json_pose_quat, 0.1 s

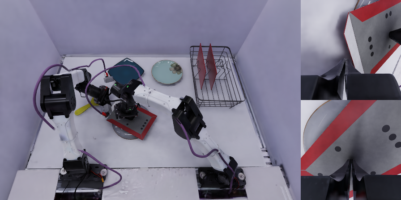R 256 121 44, -13 28 -95, 95 32 -3, 0. L 334 235 24, -4 -77 -64, -56 -51 65, 0. Camera -129 14 855, 52 1 -85, 3 -100 1
{"right": {"position": [0.256, 0.121, 0.044], "rotation": [0.134, -0.579, -0.800, -0.077], "gripper": 0.000}, "left": {"position": [0.334, 0.235, 0.024], "rotation": [0.411, 0.864, -0.272, 0.106], "gripper": 0.000}}

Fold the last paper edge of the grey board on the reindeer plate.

{"right": {"position": [0.253, 0.108, 0.018], "rotation": [0.123, -0.587, -0.799, -0.043]}, "left": {"position": [0.334, 0.230, 0.045], "rotation": [0.468, 0.844, -0.232, 0.123]}}
